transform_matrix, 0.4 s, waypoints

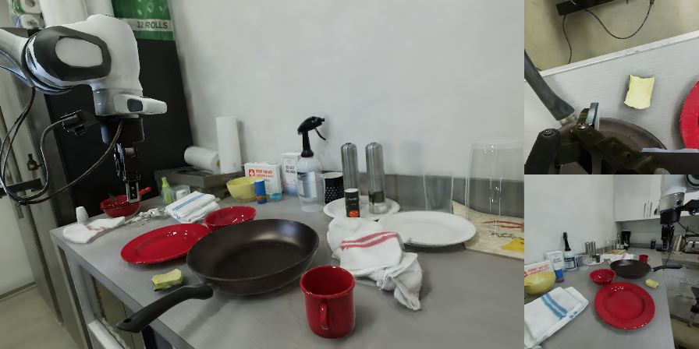R 433 15 226, -11 1 -99, 25 97 -2, 85. Camera 205 -622 373, 67 71 -21, 70 -70 -14
matrix: -0.961 0.253 -0.112 0.433 0.253 0.967 0.011 0.015 0.111 -0.018 -0.994 0.226; gripper: 0.085

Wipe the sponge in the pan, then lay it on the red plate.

matrix: -0.953 0.303 -0.001 0.473 0.303 0.953 -0.004 0.021 -0.001 -0.004 -1.000 0.064
